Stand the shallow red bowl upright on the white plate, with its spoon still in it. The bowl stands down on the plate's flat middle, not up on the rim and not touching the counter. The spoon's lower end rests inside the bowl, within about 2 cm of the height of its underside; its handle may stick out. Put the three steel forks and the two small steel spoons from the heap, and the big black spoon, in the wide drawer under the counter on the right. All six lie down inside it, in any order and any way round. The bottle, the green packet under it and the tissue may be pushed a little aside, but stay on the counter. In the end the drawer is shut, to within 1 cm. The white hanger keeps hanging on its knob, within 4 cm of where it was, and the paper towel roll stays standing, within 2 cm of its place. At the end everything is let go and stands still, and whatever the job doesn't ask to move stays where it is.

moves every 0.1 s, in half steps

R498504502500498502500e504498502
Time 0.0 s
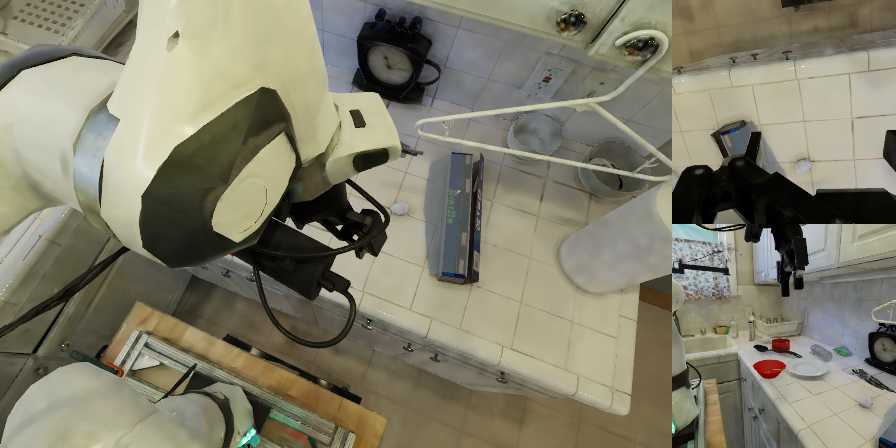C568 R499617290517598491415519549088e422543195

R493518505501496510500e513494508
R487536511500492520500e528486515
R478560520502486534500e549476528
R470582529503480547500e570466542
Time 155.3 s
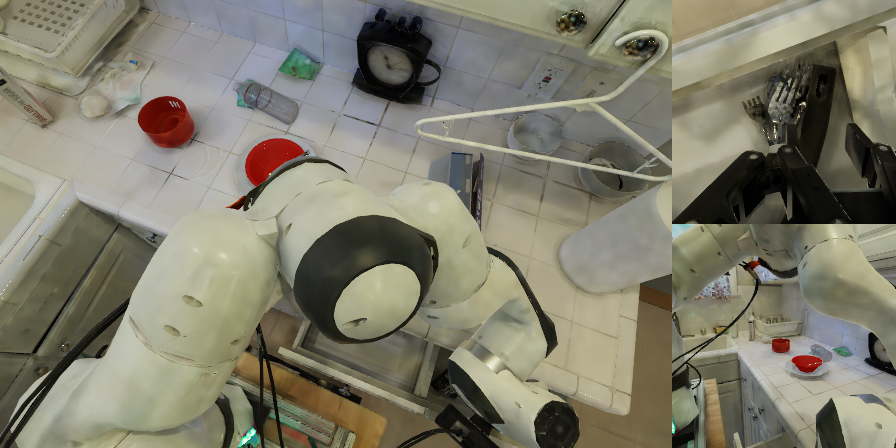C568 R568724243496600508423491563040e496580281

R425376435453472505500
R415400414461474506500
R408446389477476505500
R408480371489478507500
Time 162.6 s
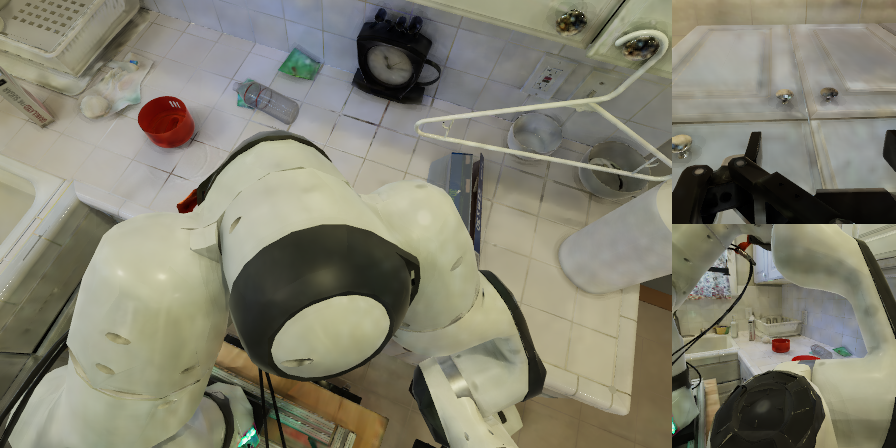C568 R556717241508597522407499537088e491567275

hold
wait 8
R504500502
R504500502
done
